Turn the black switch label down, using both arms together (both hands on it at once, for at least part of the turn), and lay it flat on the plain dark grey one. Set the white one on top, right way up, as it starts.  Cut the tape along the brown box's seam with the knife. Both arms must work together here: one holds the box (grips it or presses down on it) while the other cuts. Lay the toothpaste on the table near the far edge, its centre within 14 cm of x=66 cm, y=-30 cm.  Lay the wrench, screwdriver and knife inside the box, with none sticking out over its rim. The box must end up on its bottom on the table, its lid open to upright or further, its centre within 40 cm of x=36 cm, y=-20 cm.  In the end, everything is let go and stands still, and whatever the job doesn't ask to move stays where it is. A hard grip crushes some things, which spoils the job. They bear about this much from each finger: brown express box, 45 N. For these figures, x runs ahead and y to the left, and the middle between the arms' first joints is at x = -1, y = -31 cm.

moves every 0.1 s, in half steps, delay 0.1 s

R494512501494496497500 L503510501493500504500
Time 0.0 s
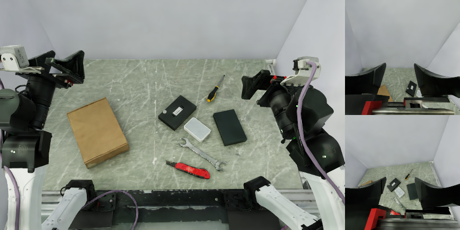C559 R563625358491504600598520508089 L429606361518471594595480476089

R488524502486494494500 L505520502488502507500
R470556507466486482500 L513546502469504514500
R453582509448478475500 L522564502454506520500
R438602508433470468500 L530584500438510529500
R430616501427464464500 L531606499428510534500
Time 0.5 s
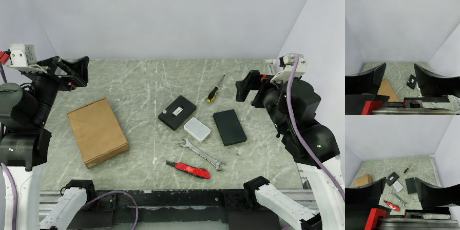C559 R558636362487527595599512510089 L433614362523489597595483476089

R434618492426462463500 L526626498419508539500
R440612485428462463500 L525638496413506542500
R456578481445470473500 L519638490412506543500
R470548478461476482500 L517636484414506544500
R486510478482484492500 L509624479421504542500
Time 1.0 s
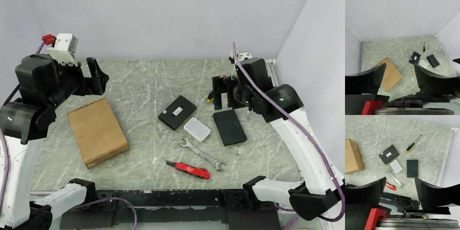C559 R545661366482571568597500526089 L441637366527544586596492474089

R495486482496488497500 L508612473428506539500
R496478488503492501500 L501578472445504529500
R496476493505494502500 L496544471464502522500
R497476495505494502500 L491512475482500514500
R495474496505494502500 L492494481495500507500
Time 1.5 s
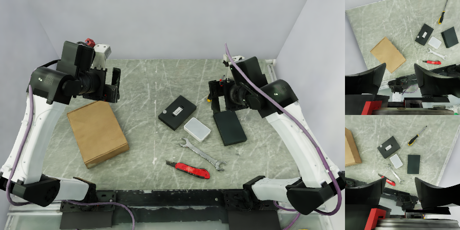C559 R545662364481574565596500529089 L444656365518577561596499472089

R496476497505496502500 L494486489
R496486497 L494484494
R499496498 L496482497
L496482497
L497484499
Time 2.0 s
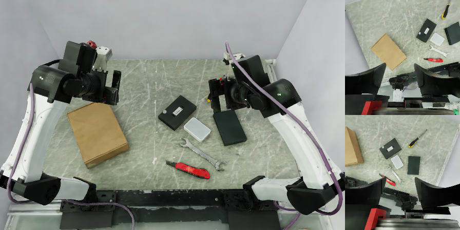C559 R544659364479572566595500531089 L443655364517578560596500473089

L499490498
L499494498
L501496497
hold
hold
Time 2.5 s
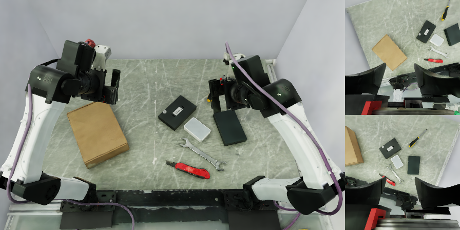C559 R544659364479572566595500531089 L443654364517578561596501472089

hold
hold
R498508508501496502486 L506508503498496496473
R492516515499492503486 L513516507497494490473
R479540536497480506490 L534544518491484480481
R464566556494470510500 L554572528486474469500
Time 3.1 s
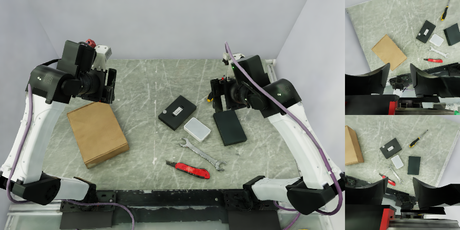C559 R543659364476572565594501534075 L444655364517578561597499474062

R448600585490456515500 L583606544478464455500
R429620604487444518500 L602624559474456443500
R416628615488434524500 L616632572474448434500
R409628619490428528500 L626636578474444430500
R409622614495426532500 L631634580475442427500
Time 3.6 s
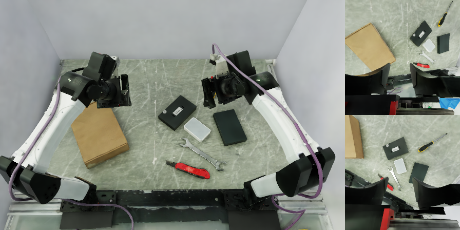C559 R534681382456577547582513556075 L457679370522583552597474500062

R410618612496426534500 L633630579476440425500
R411608609497426536500 L632628577476440422500
R413592612500428538500 L630626578476440422500
R421574599502434538500 L619610570480446429500
R435564578500442534500 L607592565483452434500
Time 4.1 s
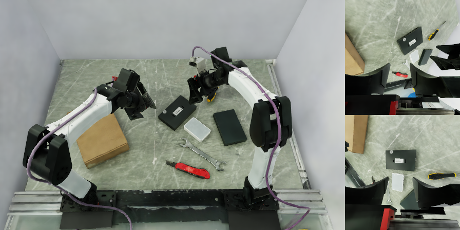C559 R519708404432571518552528581075 L477708380534581547575446538062

R455544540496454527500 L584560550488464448500
R470528516493466522500 L561538538491472457500
R486510494491478516500 L539520522496482471500
R495500487491486514500 L523514508496490480500
R500498482490492512500 L512516498496496488500
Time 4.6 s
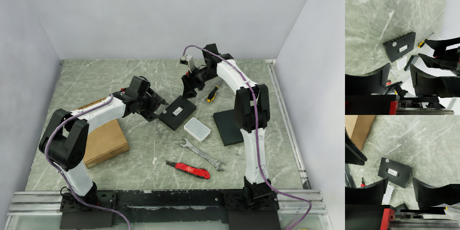C559 R512714412424565506533530589075 L487715387542574552555434551062

R502502483490494510500 L508520494494498492500
R501502486489496508500 L506524490493500495500
R502504487490498507500 L503526489493500495500
R502504490492498506500 L503524489494500497500
R501506493494498506500 L502518492
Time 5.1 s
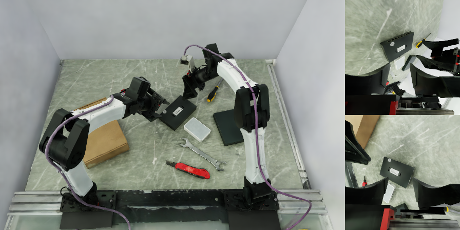C559 R512713411423563503530533589075 L488716386544574551552433552062

R499506494495498503500 L504506498
R499508494 L503498501
R499504498
hold
R499496503
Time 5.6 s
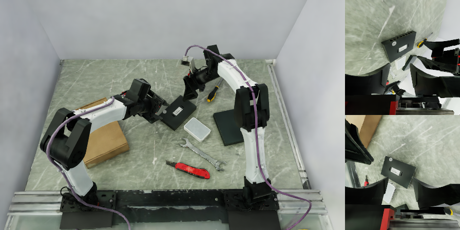C559 R512715410422562500529536589075 L488717386545574551552433553062

R499496503
R499496503
R498496501
R498496501
R499496503
R499496503
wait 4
R501514502 L497512504
R497526504 L497526506
R497544506 L497544511
R495558507 L495556512
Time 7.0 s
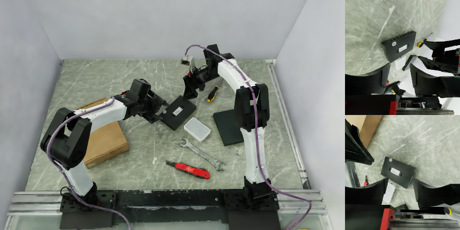C559 R512714411421562502529534589075 L488721386544574550552433553062

R498566505 L494550514
R500570500 L496538514
R502564499 L499524514
R503556496 L499522512
R503550496 L498520510
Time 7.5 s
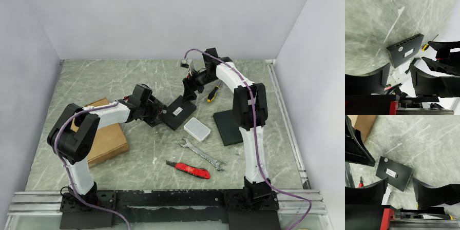C559 R512721412421562502529534589075 L489727386544575549552434554062

R503548496 L497522506
R503548496 L497520506
R503550494 L497522506
R502550492 L497520506
R504544491495502498500 L495514507
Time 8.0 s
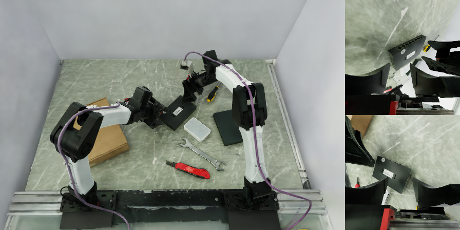C559 R511724413421561502529534590075 L489731386544575550552434554062

R502536492 L494508506
R504532491 L496504505
R502528492 L496504505
R502528492495502498500 L495504503
R502524492495502498500 L495504503
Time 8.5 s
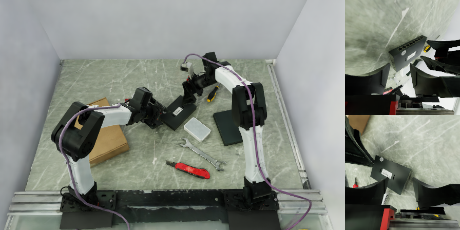C559 R512727412421561502529534589075 L489732387545574550552433553062

R502518495 L495504503
R501510497 L495504503
L495502503
hold
hold
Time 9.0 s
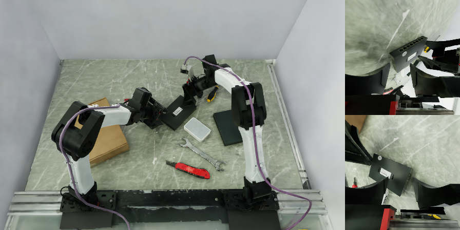C559 R512729412421562502530535589075 L488732387545574550552433553062

hold
hold
R496500493 L506498506
R491500487 L511498512
R489498483 L516496517
R484488486 L519488524
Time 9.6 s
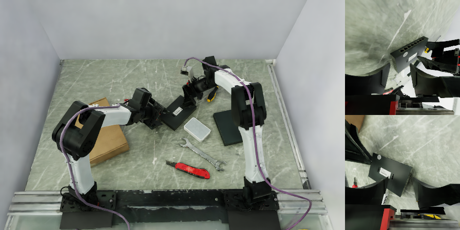C559 R512730411421562502530537588075 L488734387544575549553434554062

R483488484 L520476525
R481488481 L519470524
R482488478 L519474519
R482488475 L518478517
R486488478 L517480516
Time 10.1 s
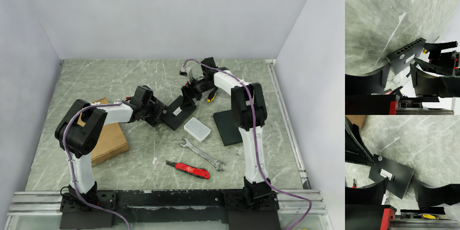C559 R510730410421561503530535589075 L490733390544575550552433553063

R488488482 L515480515
R489486483 L514480513
R491486482 L514478513
R491486482 L514480513
R491486482 L514480513
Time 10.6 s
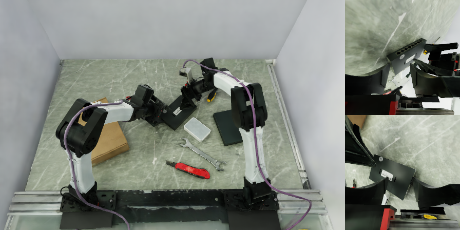C559 R510730410421561503531535589075 L490733390544576549553435554063

R491486482 L512480514
R492486484 L510480515
R492486484 L510480515505498497500
R492486486495496503500 L510480515507500496500
R492486489496496505500 L512480514507500496500
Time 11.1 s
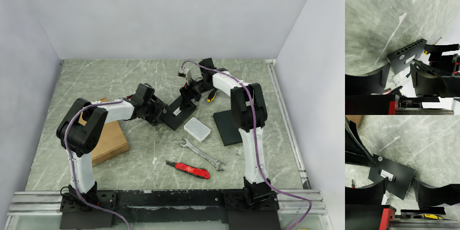C559 R510731409423564504532533589076 L490733390543577547554437555063

R491486491496496505500 L511480512509500495500
R491486491497496504500 L512482514509500495500
R491486491497496504500 L510482515509500495500
R490486494498496505500 L509482513509500495500
R490488494498496505500 L509482513509500495500
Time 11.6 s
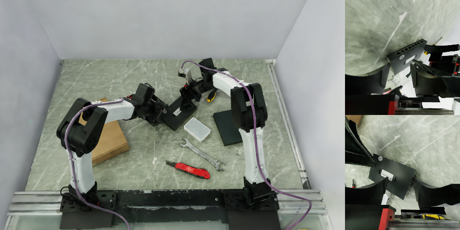C559 R510731409424564504532533589076 L490733390543577547554437555064

R488488495498496505500 L508482514509498495500
R488488495498496505500 L508482514509498495500
R488488495499496507500 L508482514509498495500
R489488497499496507500 L508482514509498495500
R487488498499496507500 L508482514509498495500
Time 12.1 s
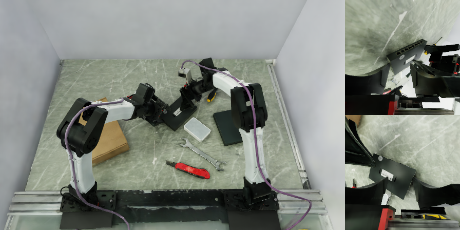C559 R510731408424565503533534588077 L490733390543577547554437555064

R486488496499496507500 L508484514509498495500
R487488498499498507500 L508484514507498496500
R488490495499498507500 L506484515506498494500
R488490495499498507500 L506484515506498494500
R488484495499498507500 L508476514507498496500
R488478495499498507500 L508470514507498496500
R490466494499498507500 L507460512507498496500
R490456494500498509500 L508450511507498496500
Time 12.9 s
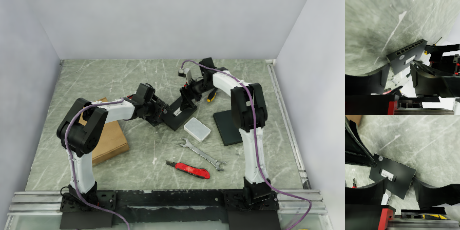C559 R510730409424565503532533589077 L490732390542578547554437555064

R494446492500498509500 L510436510510498497500
R494438489501498511500 L511424508510498497500
R500436487502496512500 L515412503512500498500
R503436485502496512500 L519402501514500497500
R508438480503498514500 L523400497515500499500
